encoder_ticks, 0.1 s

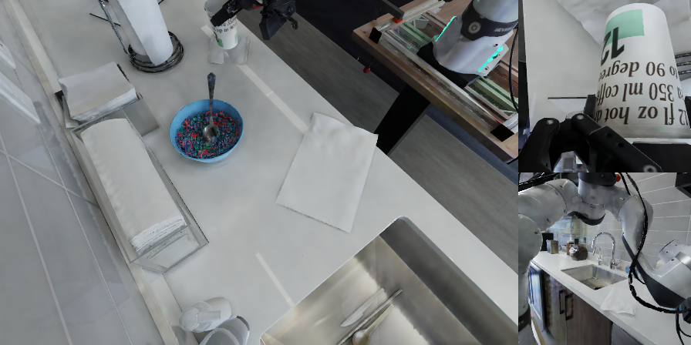R joints 21 56 -66 -123 -45 199 101, 529 -436 288, 29 -68 -67, 92 40 0, 81. Camera 837 218 739, -24 -37 -90, -83 55 0
2282,2689,1296,646,1537,4311,3196,81

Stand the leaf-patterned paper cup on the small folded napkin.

2285,2688,1295,641,1536,4309,3196,81
